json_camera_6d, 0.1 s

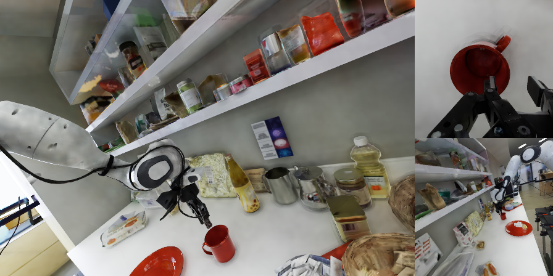R -6 311 620, 48 87 9, -46 16 88, 45. Camera 494, -43 -89 -17
{"arm": {"position": [-0.006, 0.311, 0.620], "rotation": [-0.750, 0.461, -0.475, -0.458, 0.157, 0.875], "gripper": 0.045}}

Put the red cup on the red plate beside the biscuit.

{"arm": {"position": [0.004, 0.332, 0.622], "rotation": [-0.749, 0.459, -0.477, -0.460, 0.158, 0.874], "gripper": 0.045}}
